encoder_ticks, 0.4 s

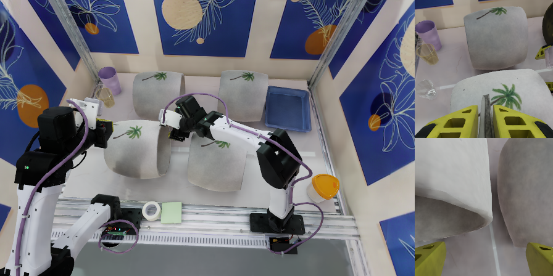R joints 50 108 83 -18 -7 -36, 330 104 170, 39 63 -68, 91 -16 38, 64. L joints -6 42 71 -62 2 4, 209 275 350, 83 -13 -54, -17 -99 -2, 10. Camera -180 -42 930, 51 1 -86, 3 -100 1
2612,3274,2990,1845,1974,1636,64,1981,2521,2854,1346,2076,2089,10

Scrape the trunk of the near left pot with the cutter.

2612,3277,2993,1851,1984,1635,64,1982,2522,2853,1342,2078,2089,0
